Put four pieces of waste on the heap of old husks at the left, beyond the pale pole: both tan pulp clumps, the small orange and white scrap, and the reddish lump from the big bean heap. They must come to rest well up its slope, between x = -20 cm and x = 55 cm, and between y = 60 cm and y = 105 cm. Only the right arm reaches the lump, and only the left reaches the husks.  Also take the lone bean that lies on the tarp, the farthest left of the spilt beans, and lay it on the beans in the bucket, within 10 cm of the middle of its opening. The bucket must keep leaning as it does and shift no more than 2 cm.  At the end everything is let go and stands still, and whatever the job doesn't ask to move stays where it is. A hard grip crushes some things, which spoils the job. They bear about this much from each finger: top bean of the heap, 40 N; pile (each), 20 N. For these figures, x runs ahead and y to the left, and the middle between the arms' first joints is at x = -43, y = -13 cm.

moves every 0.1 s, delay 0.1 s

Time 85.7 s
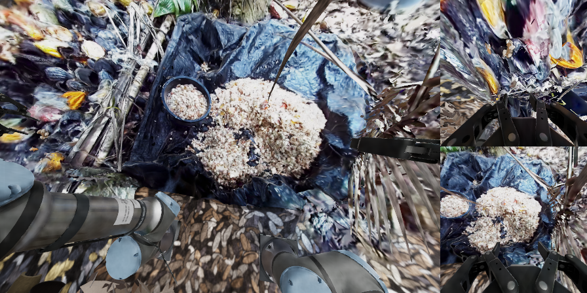C568 R583568277505587550599503486087 L321592312506600504536494593055

L591548561499497500500
L610554561499496500500
L592545548500497500500
L614553548500496500500
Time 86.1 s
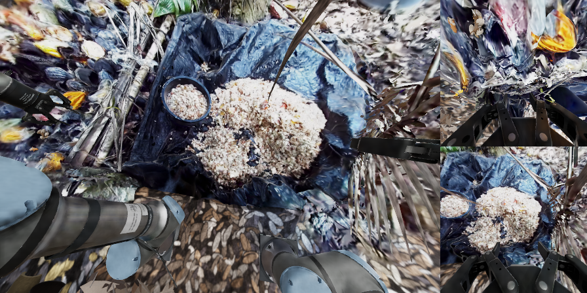C568 R583568277505587550599503486087 L342603327506600504534495594055

L587539533
L611549532499497499500
L635558527499496499500
L613548520499497499500
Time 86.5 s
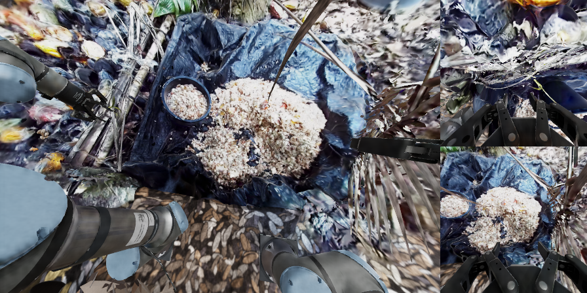C568 R583568277505587550599503486087 L366614337506600504531495595055

L633555512499496499500
L599541505
L618548496499497499500
L633554484499497499500
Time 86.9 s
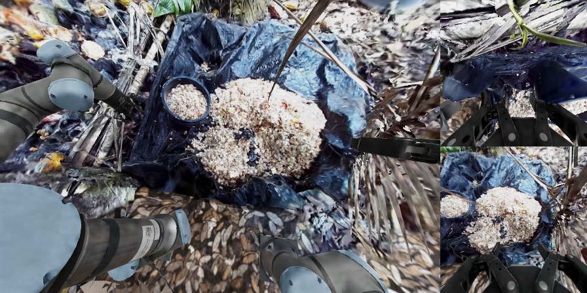C568 R583568277505587550599503486087 L396627342507600503529495596055

L609544484
L619548473500497500500
L620548462499496500500
L595538467500497500500
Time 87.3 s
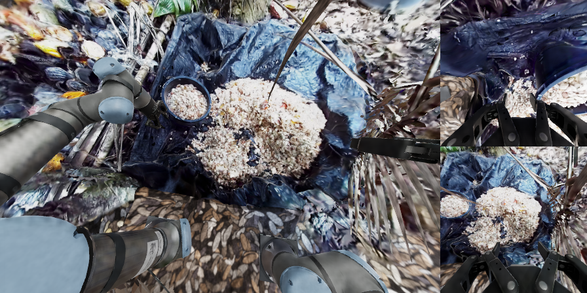C568 R583568277505587550599503486087 L424638338507600502527496596055

L596539459499497500500
L589537454499497499500
L584536451
L573532453
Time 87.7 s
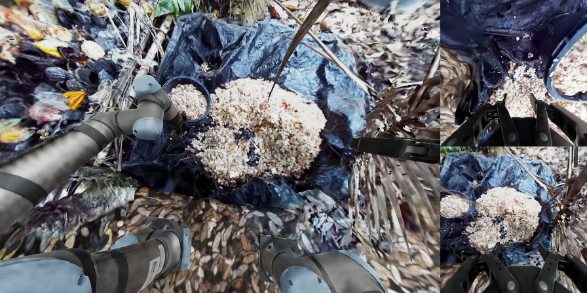C568 R583568277505587550599503486087 L448648329507600502524496597055

L556524462
L536516474
L521509485
L511504492
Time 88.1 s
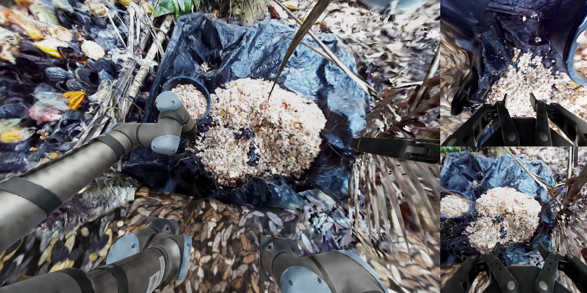C568 R583568277505587550599503486087 L463654320507600502523497597055

L505502496
L503501498
hold
hold
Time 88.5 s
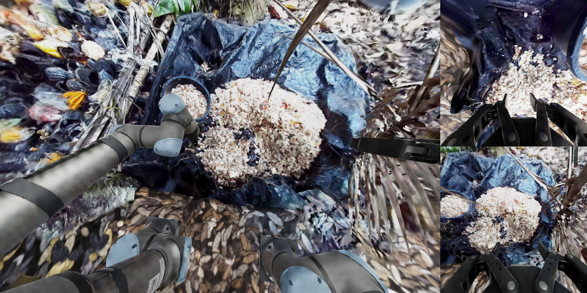C568 R583568277505587550599503486087 L465655319508600502523497597055

L504502504
L513509513
L527521527
L546536542
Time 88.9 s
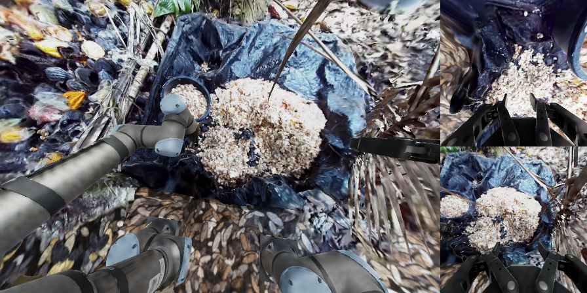C568 R583568277505587550599503486087 L466656319508600502523497597055

L565554552
L583572557
L569561545
L578574541
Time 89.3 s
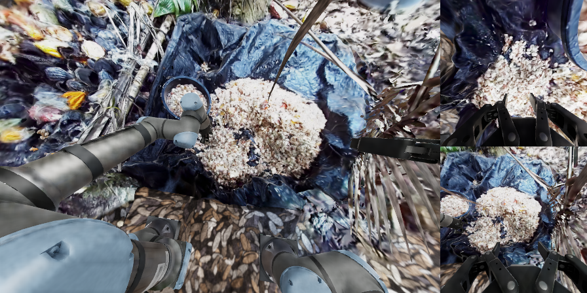C568 R583568277505587550599503486087 L479667331508600502523497597055

L584584534
L592596529
L573578520
L570578513
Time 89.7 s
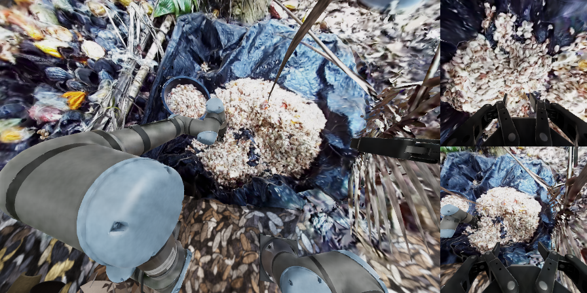C568 R583568277505587550599503486087 L499686340508600502523497597055

L561571506
L549559503
L534542501
L521526501
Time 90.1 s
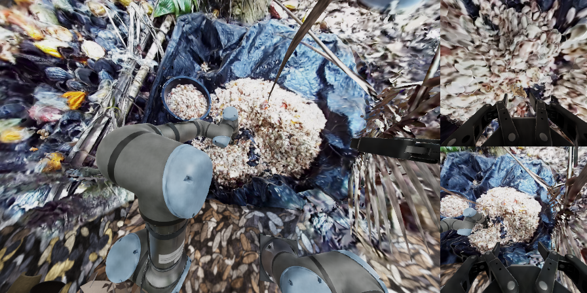C568 R583568277505587550599503486087 L514703342508600502523497597055

L511514501
L505507501
L502504501
L500502502
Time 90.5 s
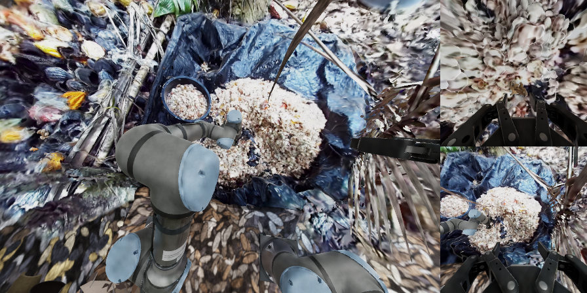C568 R583568277505587550599503486087 L518707342508600502523497597055

L500501502
L499501501
hold
hold
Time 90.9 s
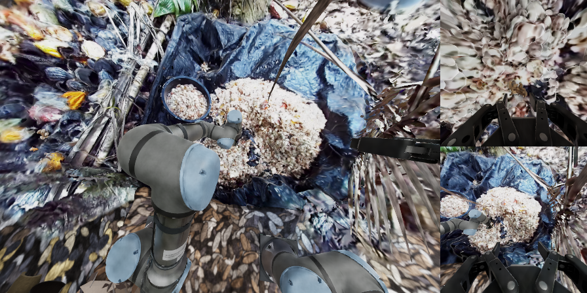C568 R583568277505587550599503486087 L518708342508600502523497597055

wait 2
L499501500500499500500
L500502500
L500503499499499500500
L500504499
L500504499498499500500
L501504500
L501503500
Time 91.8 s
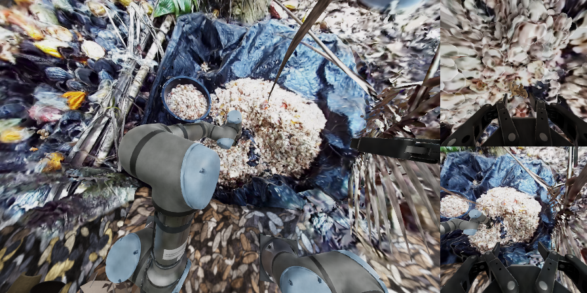C568 R583568277505587550599503486087 L518709342507600501522497597055

L501503500
L501504500499499501500
L501504500
L501504500
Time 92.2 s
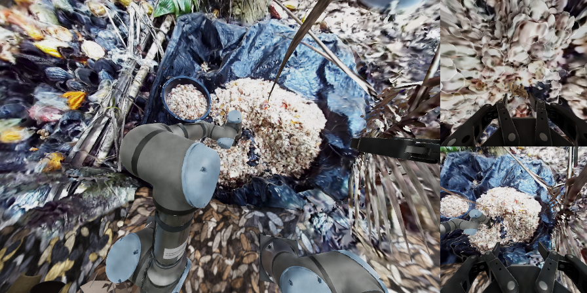C568 R583568277505587550599503486087 L518710342507600500521498598055

L501504500
L502504500
L502503500499500500500
L502503500
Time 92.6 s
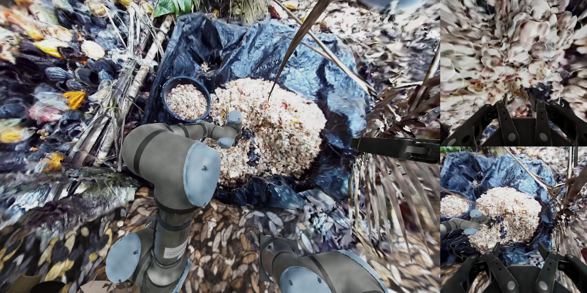C568 R583568277505587550599503486087 L518711342507600500521499598055

L502504500
L502504500
L502504500
L502504500
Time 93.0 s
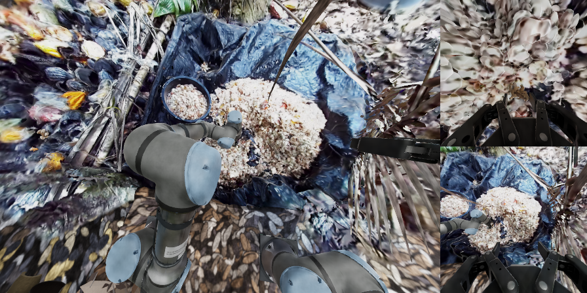C568 R583568277505587550599503486087 L518711342507600499521499598055

L502504500
L502503500
L502503500
L502503500
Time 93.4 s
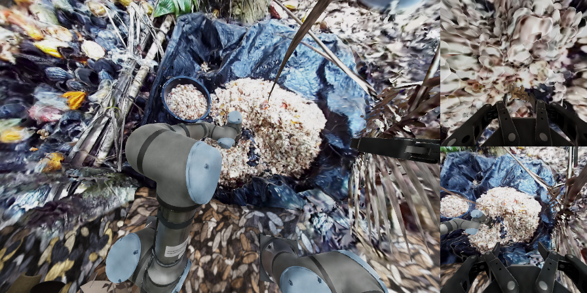C568 R583568277505587550599503486087 L518712342507600499521500598055

L502504500
L502504500
L502504500
L502504500
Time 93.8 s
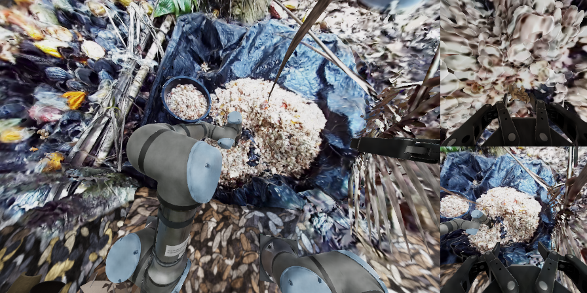C568 R583568277505587550599503486087 L518713342507600499521500598055

L502503500
L502502500
L502502500
L500500500
hold
L500499499
hold
L500498499500500500460
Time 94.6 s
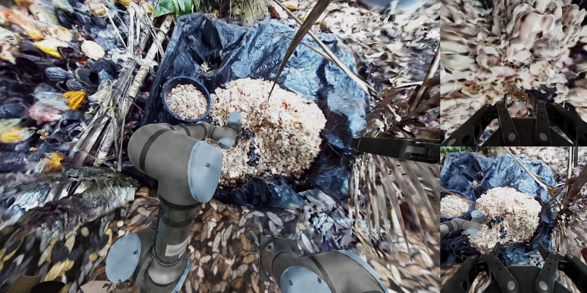C568 R583568277505587550599503486087 L518714342507600499521499598055

L500497499500500500460
L500497499500500500460
L500497500
L500498500500500500460
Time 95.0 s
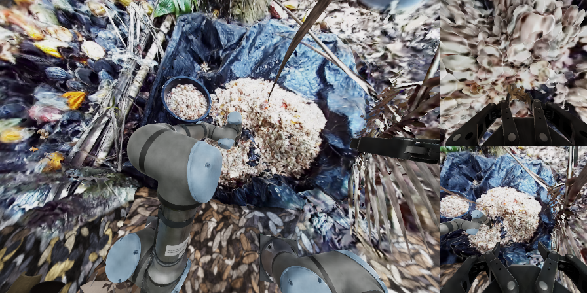C568 R583568277505587550599503486087 L518714342507600499521499598043

L500498500500500500460
L500499500500500500460
L498487500
L496475500
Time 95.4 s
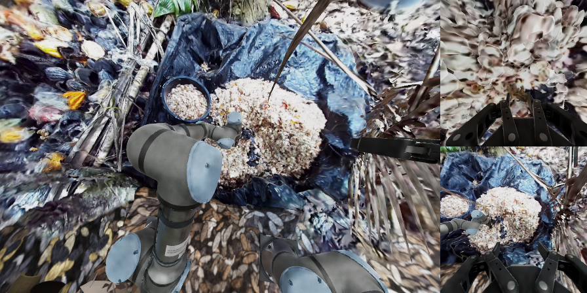C568 R583568277505587550599503486087 L518713342507600499521499598043

L481460496
L467449493
L451444488
L439442485
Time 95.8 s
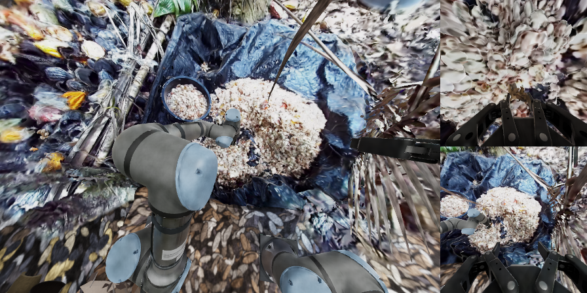C568 R583568277505587550599503486087 L514705341507600499521499598043

L431442483501500500490
L445456486
L444456486
L442456485
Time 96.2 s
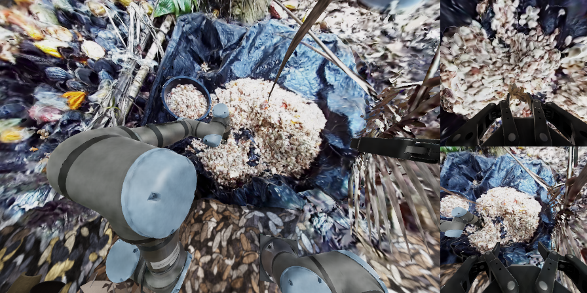C568 R583568277505587550599503486087 L499691338507600500521499598043

L435451484
L430447483501500500490
L445459486
L443458485
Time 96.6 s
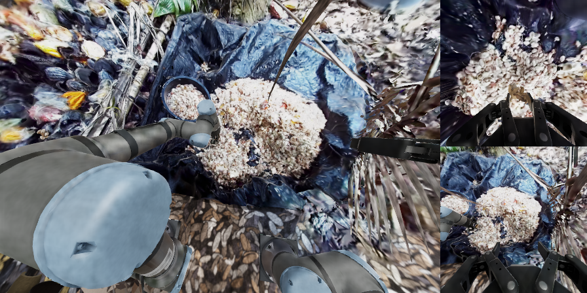C568 R583568277505587550599503486087 L485680334507600500521498598043

L441457485
L435452484
L430447483501500499490
L445459486
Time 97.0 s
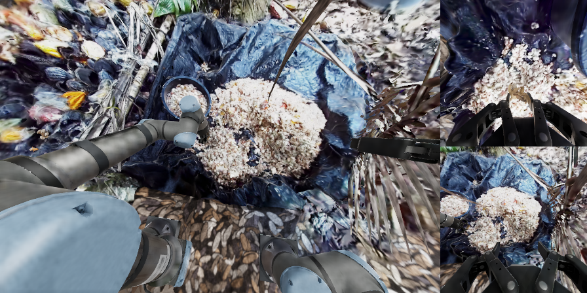C568 R583568277505587550599503486087 L470669331507600501521498598043

L444458485
L442456485
L436451484
L430447482501500500490
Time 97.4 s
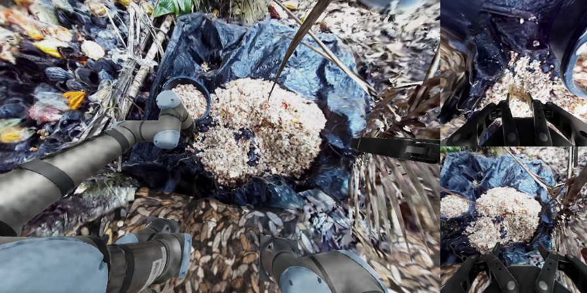C568 R583568277505587550599503486087 L456658327507600502521497598043

L445459486
L444458485
L442456485
L436452484
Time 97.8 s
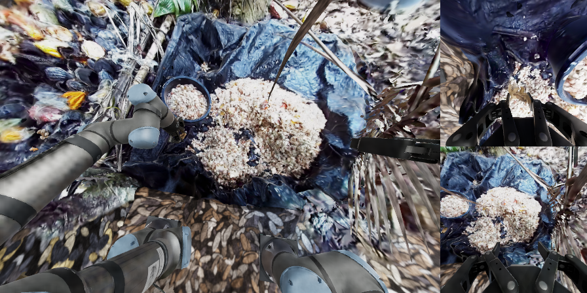C568 R583568277505587550599503486087 L441647323507600502521496598043

L430447483501500500490
L445457488
L443456487
L441455486
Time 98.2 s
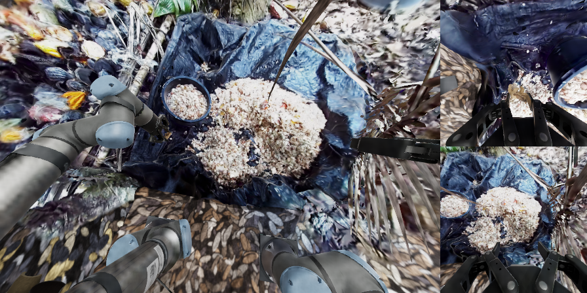C568 R583568277505587550599503486087 L426636319507600503521496598043

L435450485501500499490
L430446484
L445457487
L443456487
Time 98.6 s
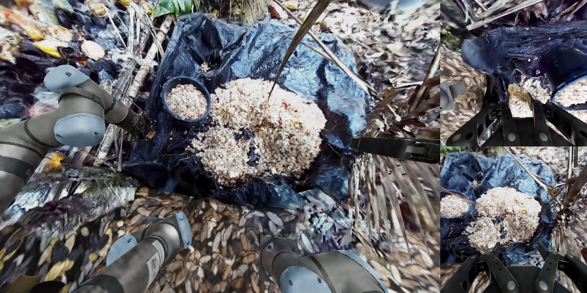C568 R583568277505587550599503486087 L411624315508600503520495598043

L441454486502500500490
L435450485
L429445484
L445457487
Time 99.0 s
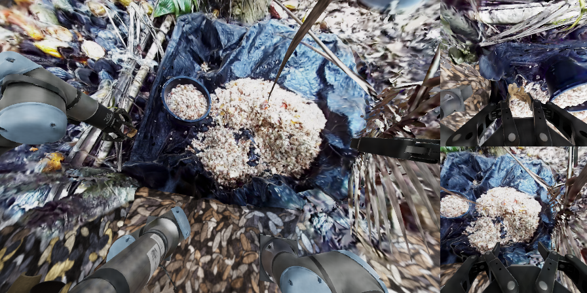C568 R583568277505587550599503486087 L397614312508600504520494598043

L443456487
L442455486
L436450485
L436451485501500500490
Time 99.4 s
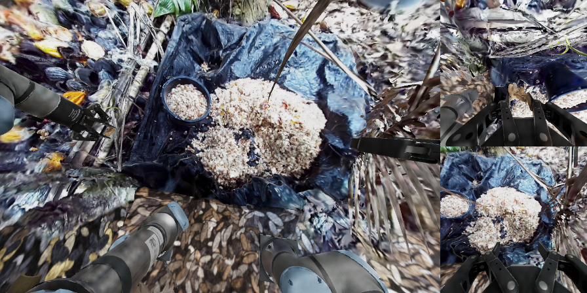C568 R583568277505587550599503486087 L383602308508600505520494598043

L438453486
L447460488
L456467491
L470478494
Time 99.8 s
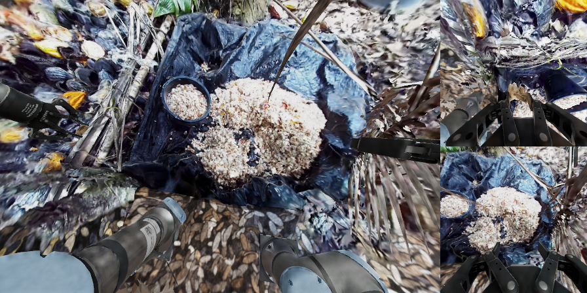C568 R583568277505587550599503486087 L368591305508600505520493598043

L481486497
L489493499
L494496500
L497498500
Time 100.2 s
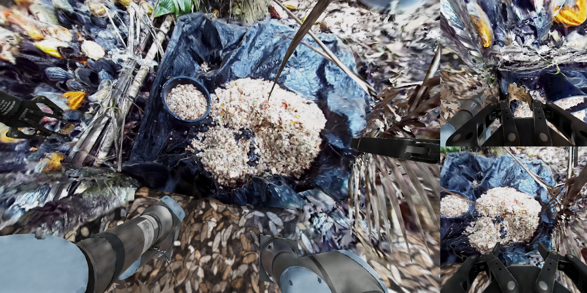C568 R583568277505587550599503486087 L363587303508600506520493598043

L498499501
hold
hold
hold
